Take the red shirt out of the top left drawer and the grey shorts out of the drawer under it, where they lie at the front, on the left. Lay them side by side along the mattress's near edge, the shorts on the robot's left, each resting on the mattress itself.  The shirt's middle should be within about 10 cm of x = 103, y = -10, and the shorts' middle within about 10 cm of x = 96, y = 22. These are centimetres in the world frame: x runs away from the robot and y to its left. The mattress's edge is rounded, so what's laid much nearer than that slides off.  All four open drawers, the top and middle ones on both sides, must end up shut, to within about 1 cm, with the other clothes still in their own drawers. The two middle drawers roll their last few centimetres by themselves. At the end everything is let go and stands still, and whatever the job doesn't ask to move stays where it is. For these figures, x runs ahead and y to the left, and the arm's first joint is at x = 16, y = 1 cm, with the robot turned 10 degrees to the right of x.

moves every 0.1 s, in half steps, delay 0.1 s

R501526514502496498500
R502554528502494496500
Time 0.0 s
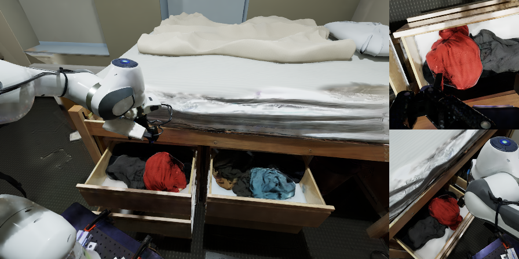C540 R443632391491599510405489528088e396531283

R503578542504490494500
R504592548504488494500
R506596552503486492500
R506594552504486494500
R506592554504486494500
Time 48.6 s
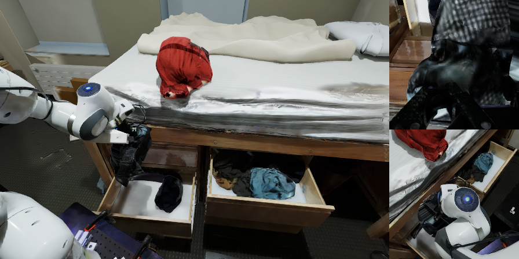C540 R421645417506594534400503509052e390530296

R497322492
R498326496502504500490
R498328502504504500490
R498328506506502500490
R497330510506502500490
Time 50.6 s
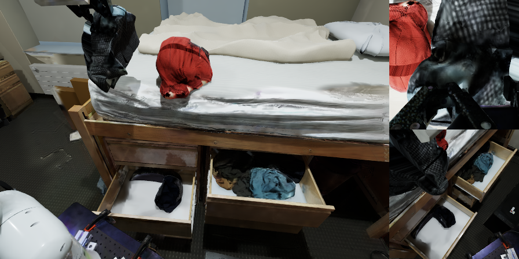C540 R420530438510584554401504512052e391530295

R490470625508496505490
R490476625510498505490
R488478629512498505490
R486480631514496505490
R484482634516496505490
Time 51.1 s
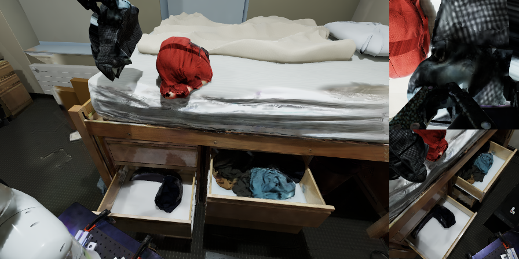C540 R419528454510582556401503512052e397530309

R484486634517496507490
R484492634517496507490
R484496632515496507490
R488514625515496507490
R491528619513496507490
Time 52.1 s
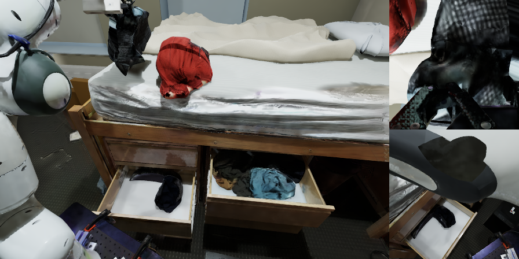C540 R423540489509576564401502512052e408539335

R501580566506498502490
R501584560
R494578551
R489576545
R487568537
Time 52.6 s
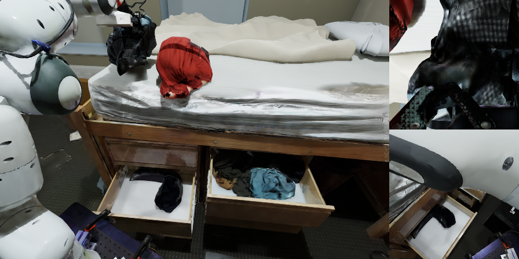C540 R426550497510574566401503512052e410541340

R482564531
R480566530
R478566528
R476566526
R478568524
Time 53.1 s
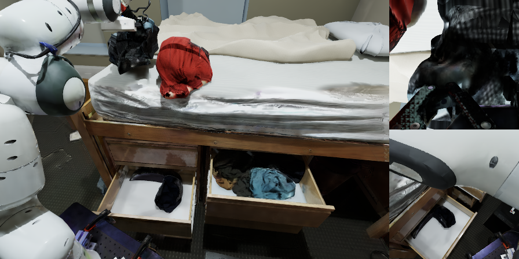C540 R428553500510573567401503512052e411542341

R480572526
R480572524
R482574523496498504490
R484578523494498504490
R484576521494498504536
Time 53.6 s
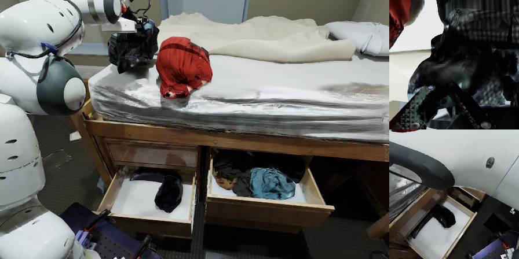C540 R427554501510573568401503512052e411543341

R484576521494498504536
R483576519492498505536
R481572518492498505528
R477564514492498503518
R475558512492498503508
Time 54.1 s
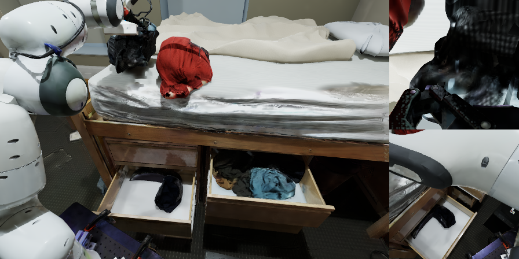C540 R428556502510572568401502512084e411543342

R475556510494498502500
R475554510494496502500
R477554510492496503500
R477556508492496503500
R477556508492496503500
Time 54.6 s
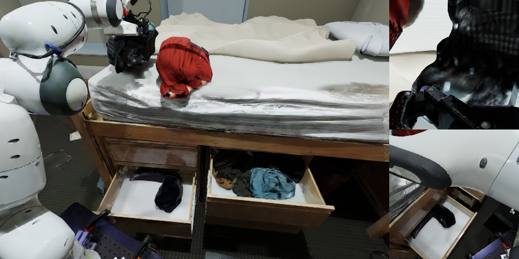C540 R428556503510572568401502512088e411543342

R477556508492496503500
R477556508492496503500
R477556508492496503500
R477556508492496503500
R477556508492496503500
R477556508492496503500
R477556508492496503500
R477556508492496503500
R477556508492496503500
R477556508492496503500
R479524490494496502500
R480494470494496502500
R483452443496498502500
R486420421496498502500
R494408394494498502500
R498408378492498503500
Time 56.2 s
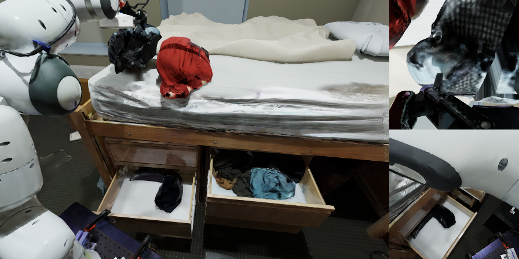C540 R429543495513570570401503514088e409540336

R505444385488498503500
R506482401486498505500
R504514423486498505500
R504530444486496505500
R499534456486496505500
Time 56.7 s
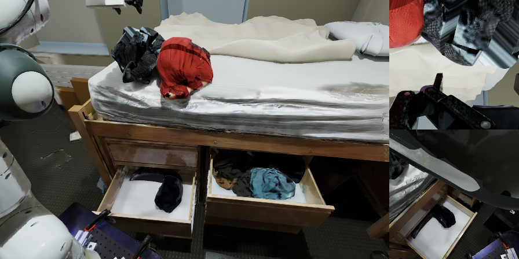C540 R432530479515572568402504517088e406534326

R495532462488494505500
R492530471491494507500
R490528475491494507500
R490528475492494507500
R488528475492494505500
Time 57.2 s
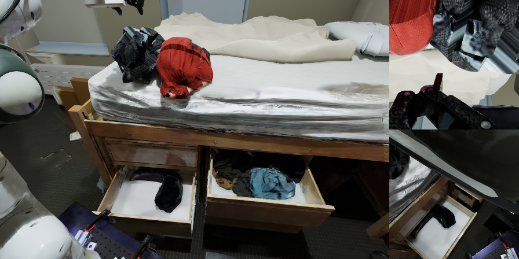C540 R435530474516574565402504519088e405533322

R490526475492492505500
R488526475490492505500
R486528479492492507500
R485528485492492507500
R483530491492492507500
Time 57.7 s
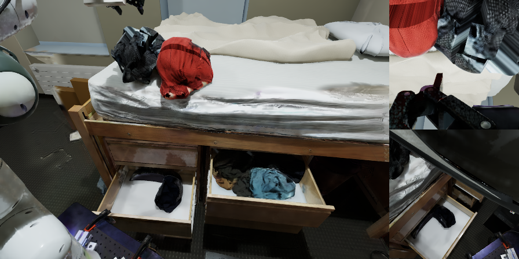C540 R436529471516575565402504520088e404533320

R483530493492492505500
R484530495494492504500
R484528495494492504500
R486524495494494504500
R492516497496496502500
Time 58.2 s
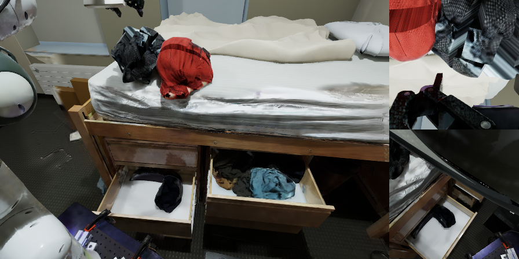C540 R435532470514576563402503518088e404532320

R494506496
hold
hold
hold
hold
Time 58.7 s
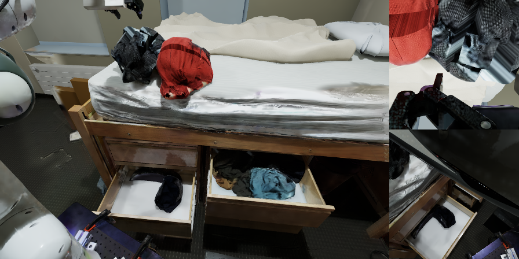C540 R434533470513577563401503516088e403532319

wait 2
R508516477496506504500
R516532453493512509500
R525544432489518511500
R528548418489520511500
R529552411489524511500
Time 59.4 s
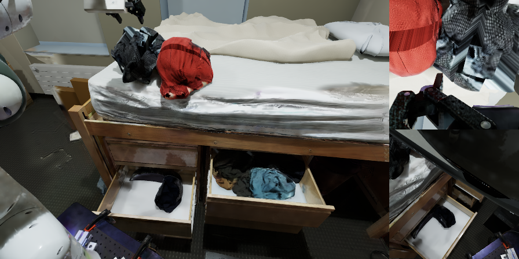C540 R437538463512580558402500521088e402531315

R527554410489524513500
R529558413491524511500
R532562419491524511500
R532566423493524511500
R535568429493524511493
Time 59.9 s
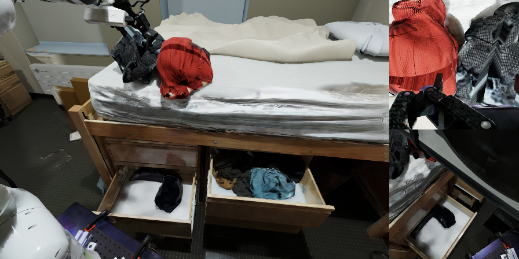C540 R443549449514586550405497532088e397530306

R537570435495522508493
R537568441497522508494
R538570447500522506500
R541568455502522506500
R541568459502520504500
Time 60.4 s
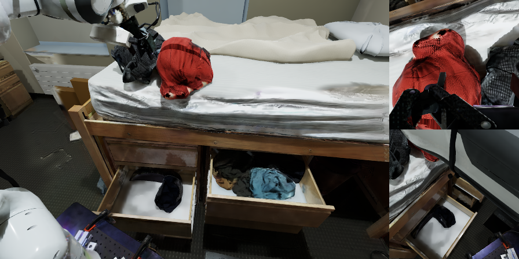C540 R450564437514589542410494542081e393530299

R543568461502520504490
R543568464504520504490
R544568466504520504493
R544568466504520502496
R544566468504520502495
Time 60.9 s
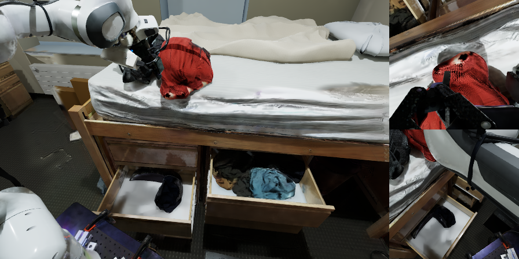C540 R457577429515591538414493550071e391530296

R544566468504518502500
R544566468504518502495
R544566468504518502495
R544564470504518502500
R544564472504520502495
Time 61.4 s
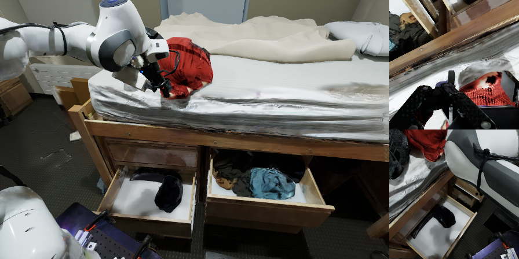C540 R465593420516592534419493558061e391530295

R544564472504520502495
R544564474504518502500
R546564474504518502494
R546566476502518502494
R549568480502518502495
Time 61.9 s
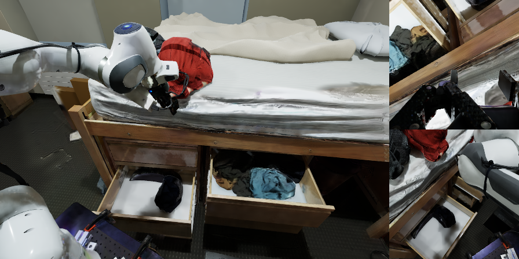C540 R474608411517594531426492567050e392530295

R549570482502518500495
R551570484502518500495
R551570484502518500500
R553570482502518500495
R555572482500518500495
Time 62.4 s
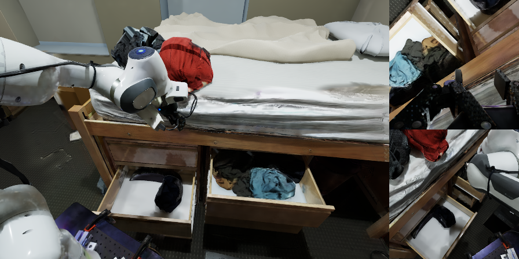C540 R481623403517595527433491574044e395530298

R555572482500518500500
R557572483500518500495
R557572483500516498495
R557572483498516498500
R557574482498516498495
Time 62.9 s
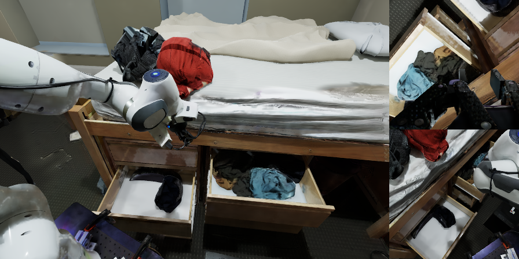C540 R489637395516596524441490580035e401530302

R559574481498516498495
R561576481498516498500
R561576481498516498495
R561578481496516496495
R561578481496516496500
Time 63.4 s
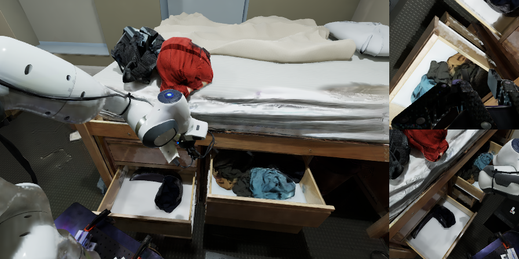C540 R496650388515597520449490585027e408530308

R561578481496514496495
R561578483498514498495
R563578483498514498500
R563578485496514498494
R565578487496514498494
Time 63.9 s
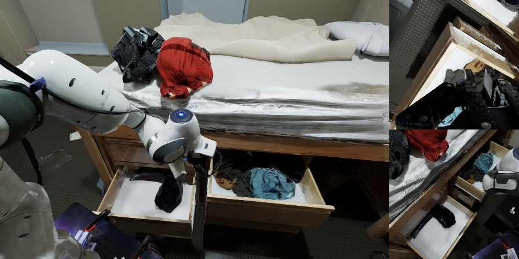C540 R504666379514598516458492590019e419534314

R567578489498514498495
R571580488498514496495
R571582486498514496495
R571582488496514498500
R569584491498514498500
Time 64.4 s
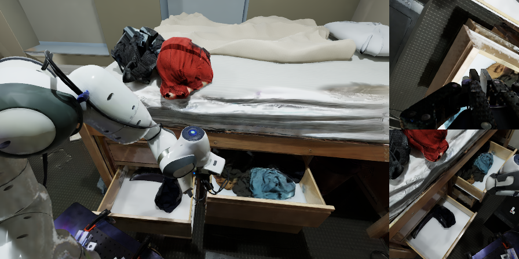C540 R512679372514598512465494593009e430538319

R568586493498514498500
R568588493498514498500
R562594497498514498493
R560598501500512496493
R556600504500510496494
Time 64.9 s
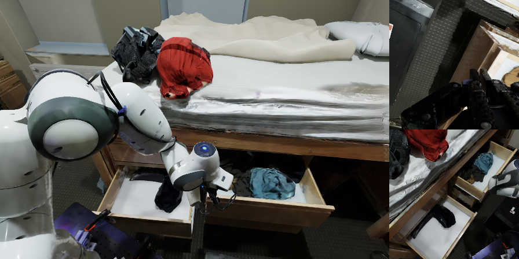C540 R519694365512599508472496596004e442546324

R549604510502508494500
R543608515502506494500
R540610519502504494500
R534610527504502494499
R533612532504500494499
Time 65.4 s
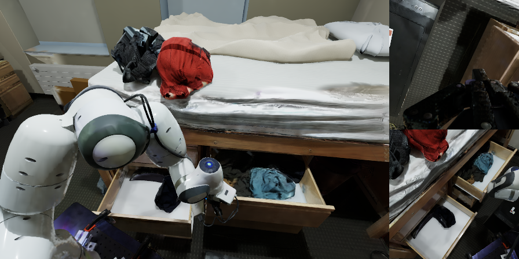C540 R523713362512599506477497597001e454559330

R531612534503500492499
R531592542505496492499
R530572554505494490499
R529546564505492490499
R528526572505490490499
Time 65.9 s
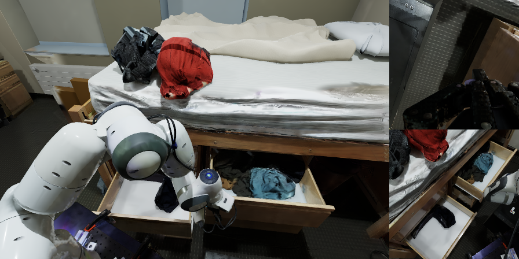C540 R525728365513599507477496597001e461570334

R526514574505490490499
R524508576505488488499
R520510577505488488499
R521512585505488486500
R520520605509484483500
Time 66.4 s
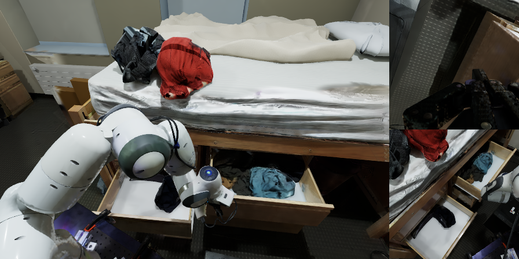C540 R527728372516598510474495596001e461574336

R520526623511482481500
R518530633512480479500
R515536641514480477500
R511540642514478477500
R509544640514478479500
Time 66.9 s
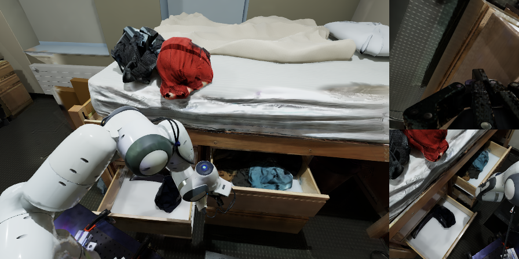C540 R530729389525595518465492593001e461580342

R509544638512478479500
R513542637512478479500
R515538635514478477500
R513538635514478477500
R511540636516480477500
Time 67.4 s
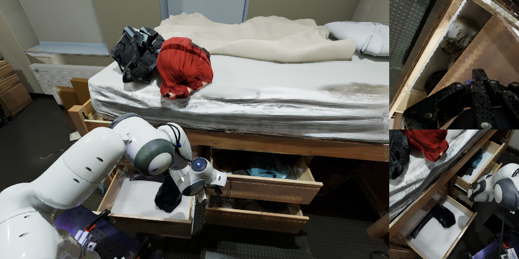C540 R531733408531591527456489589001e460591349

R508540634516480477500
R505542634516480477500
R503542634518482477499
R501540634520482476499
R497538635520482476499
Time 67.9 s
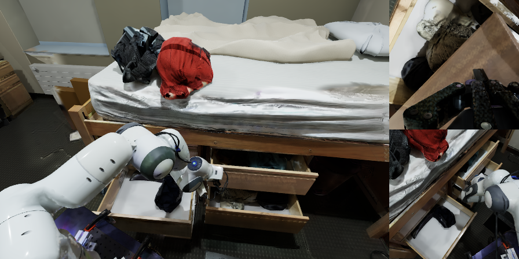C540 R532739426537585537448486584001e458605354

R494536633520484476500
R492536633520484478500
R487530635519484480500
R486524627517484483500
R487516615513486485500
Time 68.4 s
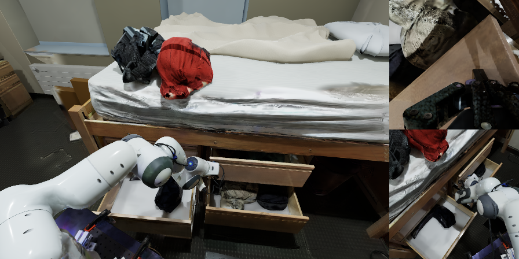C540 R531743444542578546443483580001e454620358

R488512599511488489500
R487512585507488491500
R487512569506490494499
R486512557504492494500
R486514551504492494500
